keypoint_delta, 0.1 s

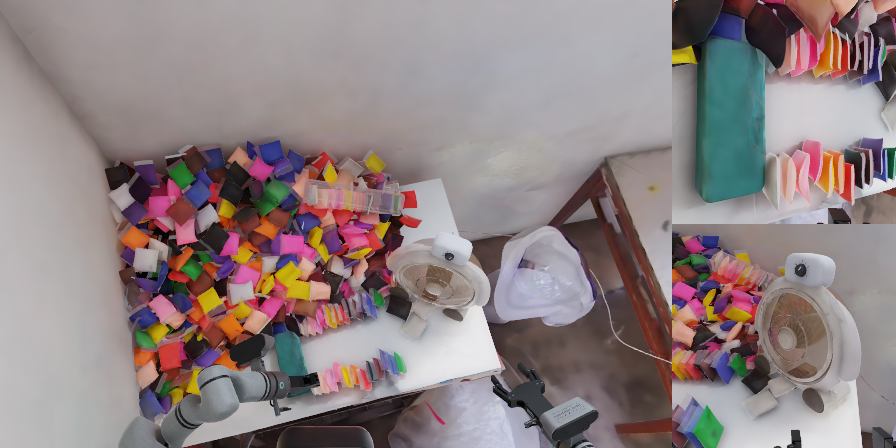R 398 1094 180, -32 56 76, 92 -1 39, 64. L -35 1172 176, 53 83 16, 80 -55 22, 0. Camera 1300, 1 89 45, 100 -1 0

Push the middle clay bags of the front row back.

L510508497504497500505498501
